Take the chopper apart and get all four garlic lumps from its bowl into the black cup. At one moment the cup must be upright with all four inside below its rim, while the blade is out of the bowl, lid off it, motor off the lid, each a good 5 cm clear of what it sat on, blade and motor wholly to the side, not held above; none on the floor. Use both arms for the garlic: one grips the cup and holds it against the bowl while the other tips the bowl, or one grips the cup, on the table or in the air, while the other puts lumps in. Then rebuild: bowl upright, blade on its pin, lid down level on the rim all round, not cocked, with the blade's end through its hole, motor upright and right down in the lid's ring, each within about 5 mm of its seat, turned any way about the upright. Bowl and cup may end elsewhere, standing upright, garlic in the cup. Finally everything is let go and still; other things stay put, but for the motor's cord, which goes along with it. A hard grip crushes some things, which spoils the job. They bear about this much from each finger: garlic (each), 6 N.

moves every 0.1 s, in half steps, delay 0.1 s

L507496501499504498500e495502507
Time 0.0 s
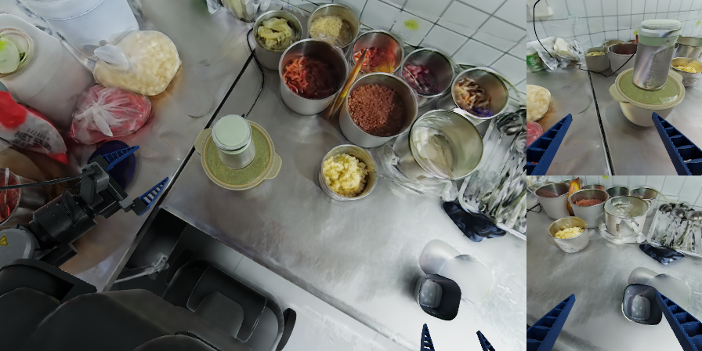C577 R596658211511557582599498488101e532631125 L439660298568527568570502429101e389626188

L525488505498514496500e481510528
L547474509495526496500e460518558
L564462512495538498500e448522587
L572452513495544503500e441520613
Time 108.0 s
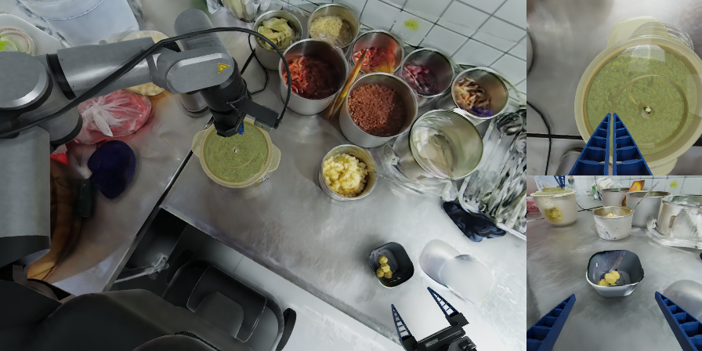C577 R595694220463535586592500539100e586613167 L488675323518598487463494407003e424590300

L503504496
L503504496
L503504496
L503504496
hold
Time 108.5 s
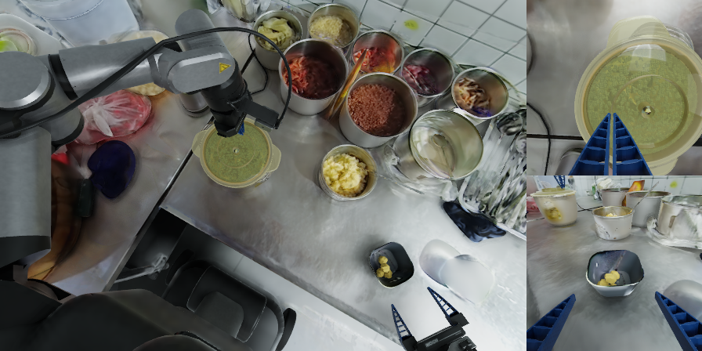C577 R595694220463535586592500539100e586613167 L488676322517598486463494407003e424591300

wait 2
L501500497498500501540
L501500497498500501540
L498500501500500500540
L499500503500500500540
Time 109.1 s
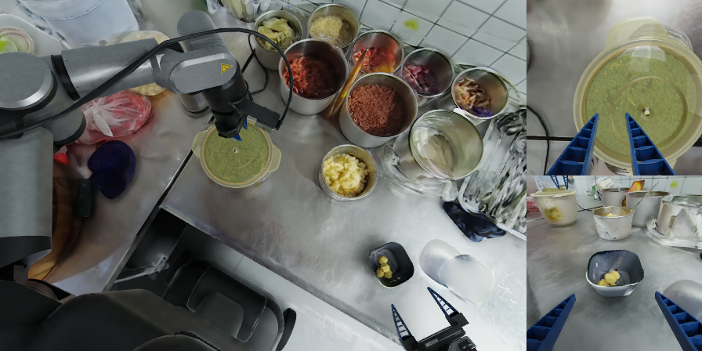C577 R595694220463535586592500539100e586613167 L489676322517598486463493407046e424591300

L499498503500500500540
L498498501500500500538
L500498500500500500522
L498498501500500500509
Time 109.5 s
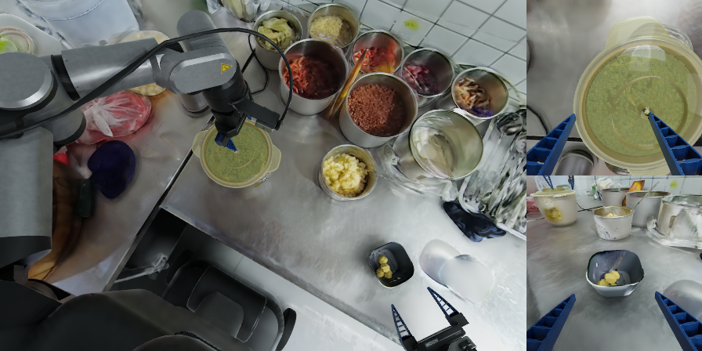C577 R595694220463535586592500539100e586613167 L488676322517598486462493408099e424591300

hold
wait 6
L501474502e496488500
L501426502e491466500
L504412503e491460500
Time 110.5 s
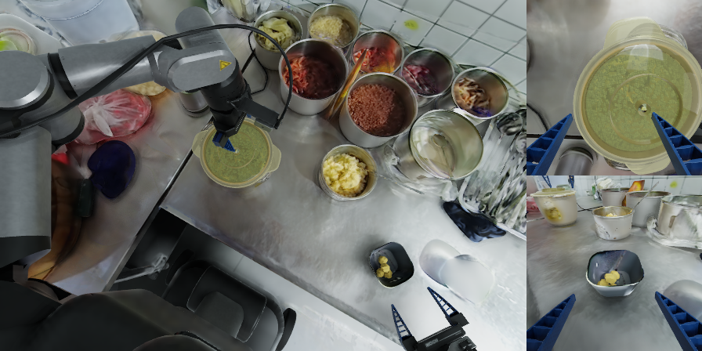C577 R595694220463535586592500539100e586613167 L488670322516598485463492408100e424589300

L505452502e495478498
L502490499
hold
hold
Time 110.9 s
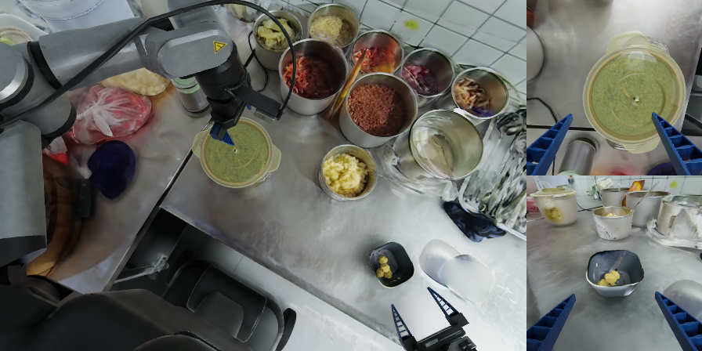C577 R595694220463535586592500539100e586613167 L488663322518597486463493407100e422586300

hold
L498502505498496496500e493504499
L497506515495490489500e481516498
L490512537492480479500e462530497
L475516557490468471500e446542491
L452516578493458468500e432546485
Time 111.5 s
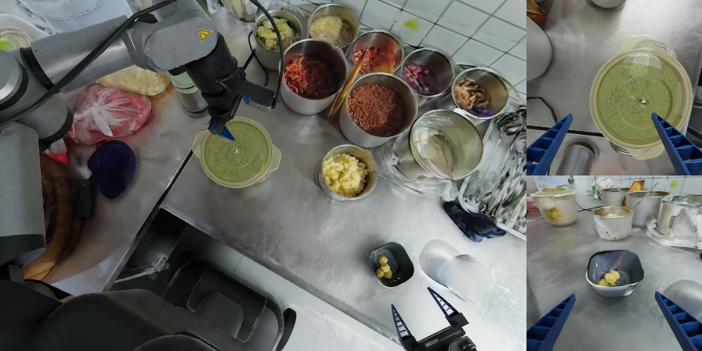C577 R595694220463535586592500539100e586613167 L487665329532593484474493404100e416590299

L426518596494452467500e424544478
L397518606500450469500e423540472
L369516609503448476500e423534467
L358512599506450481500e431524466
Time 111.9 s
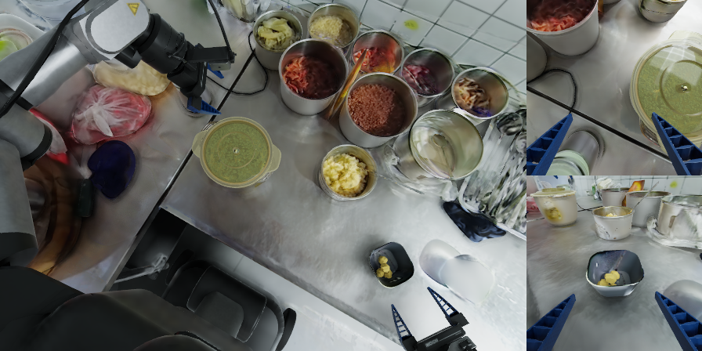C577 R595694220463535586592500539100e586613167 L468667350555583499506495400100e402598294

L363508583509456487500e441516467
L383506562508466494500e454510472
L426502535505478497500e473504482
L471500513504492498500e487502491
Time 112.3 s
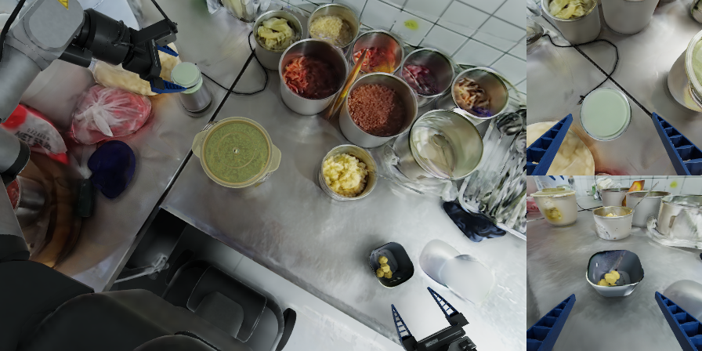C577 R595694220463535586592500539100e586613167 L445668363558579518530500405100e393600289

L494502501
hold
hold
hold
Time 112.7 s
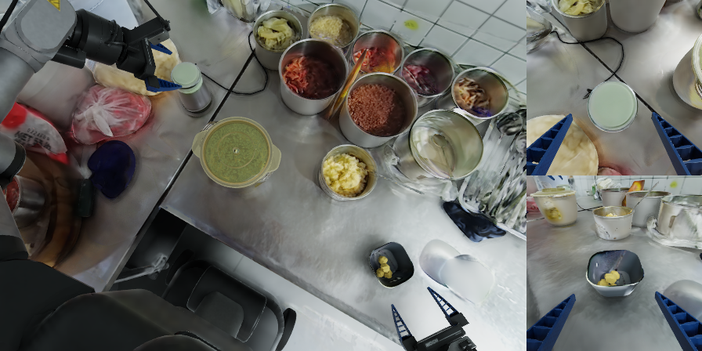C577 R595694220463535586592500539100e586613167 L445668364559579519530500405100e394602289

L511530508e519520506
L535586516e554552517
L551604508e567560517
L536560495e538532508
L513514498
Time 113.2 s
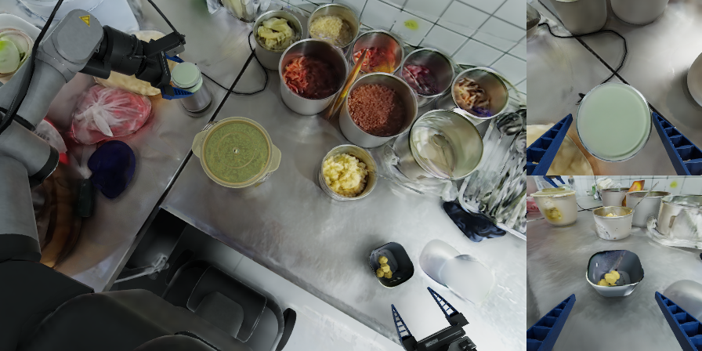C577 R595694220463535586592500539100e586613167 L450682365558579519530500405100e400608291

L504500500
L504502500
L504502500
L505502497
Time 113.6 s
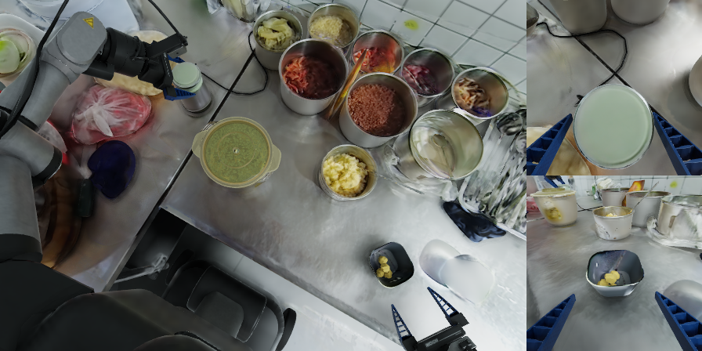C577 R595694220463535586592500539100e586613167 L450682366558579519531501405100e401609291

L505502497
L504502498
L501502497
hold
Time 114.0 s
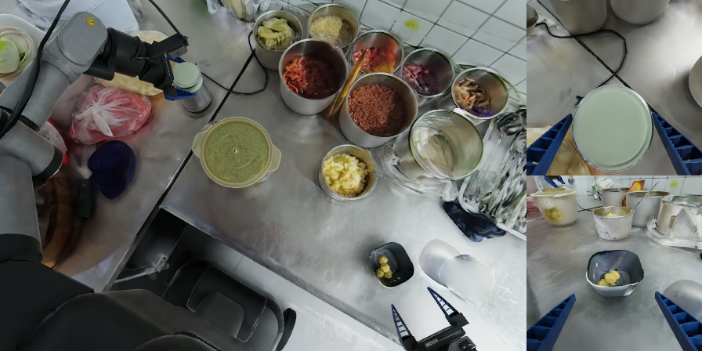C577 R595694220463535586592500539100e586613167 L451682366559579519530500405100e401609291

hold
hold
hold
L498500501500498500460
L498500501500498500460
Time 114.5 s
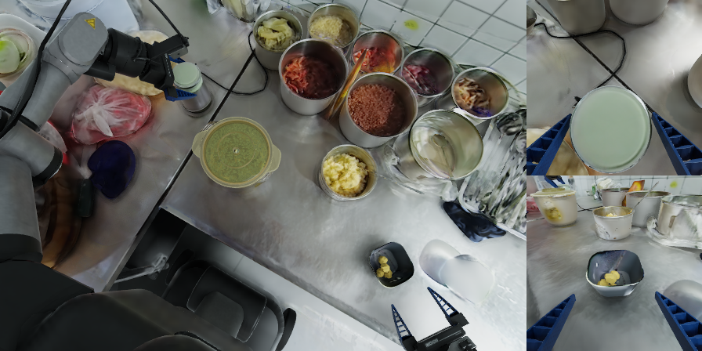C577 R595694220463535586592500539100e586613167 L451683365559579519531500405086e401609291

L496498502500500500460
L496498502500500500460
L498500501500500500460
L501500502500500500460
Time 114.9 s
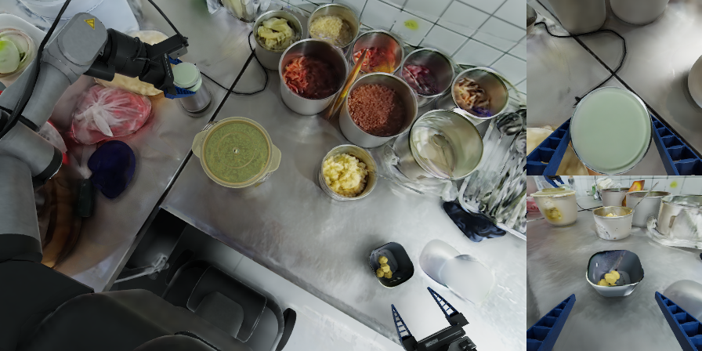C577 R595694220463535586592500539100e586613167 L450683365559579519531500405085e401609291

hold
hold
L504498500
L504498500
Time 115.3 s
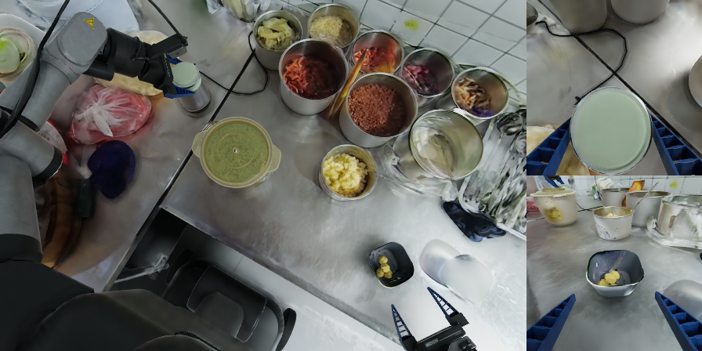C577 R595694220463535586592500539100e586613167 L450683366558579519531500405085e401609291

L504500500
L504500500
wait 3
L505494497e497498499
L513480495e494492501
L522458495496500497490e489484501
L526436498e485476501
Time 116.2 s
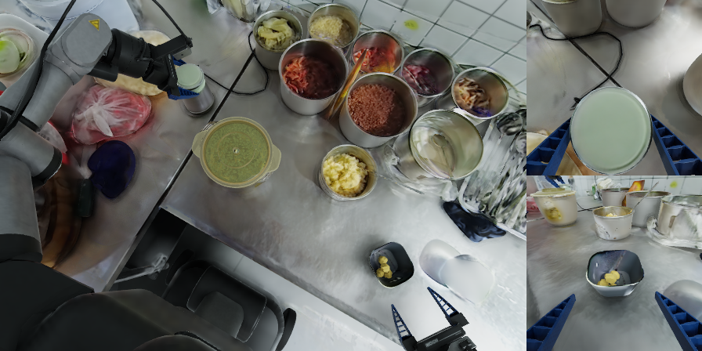C577 R595694220463535586592500539100e586613167 L454681363559579516530497405085e400608291

L538416494501500497490e479470499
L543404483e474464498
L538404474501500502490e473462496
L537402468e475460495
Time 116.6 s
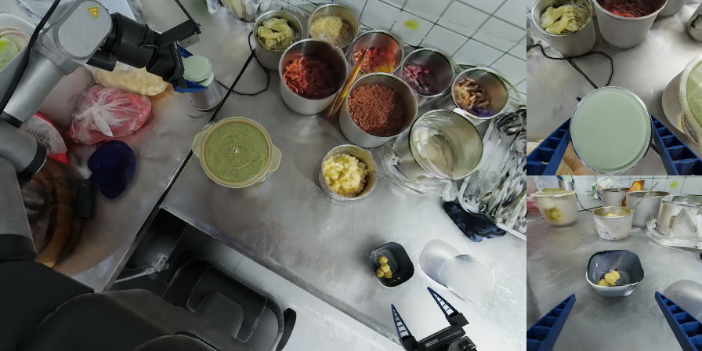C577 R595694220463535586592500539100e586613167 L464664359560579515530495405085e396602290

L535404462503500505490e475458495
L528406459505500506490e477456494
L525414456508500507490e476458492
L518424457508498507490e478462491
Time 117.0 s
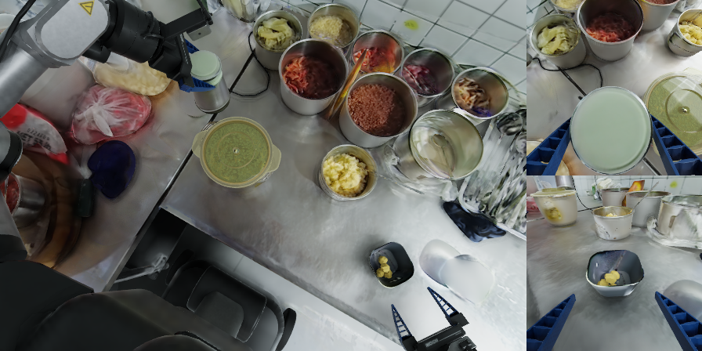C577 R595694220463535586592500539100e586613167 L471648348556581516531497405085e392595289

L511436461508496507490e481466489
L507448470510496506490e484470490
L503460479509498504490e487476491
L499474489506498504490e491484496
